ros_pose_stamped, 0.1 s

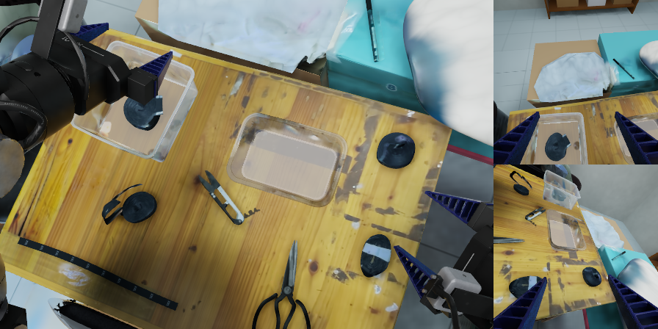R 343 -187 119, 38 84 -39, 86 -17 47, 84. L 435 223 241, 80 -12 -59, -14 -99 1, 103. Camera 209 -142 857, 18 25 -95, 35 -92 -18
right_pose: {position: {x: 0.3428, y: -0.1874, z: 0.1193}, orientation: {x: -0.554, y: -0.621, z: -0.529, w: 0.167}}
right_gripper: {position: 0.0844}
left_pose: {position: {x: 0.4353, y: 0.2228, z: 0.2406}, orientation: {x: 0.889, y: -0.061, z: 0.452, w: 0.037}}
left_gripper: {position: 0.1034}

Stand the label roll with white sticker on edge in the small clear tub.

right_pose: {position: {x: 0.3253, y: -0.1832, z: 0.1132}, orientation: {x: -0.572, y: -0.627, z: -0.480, w: 0.223}}
right_gripper: {position: 0.0840}
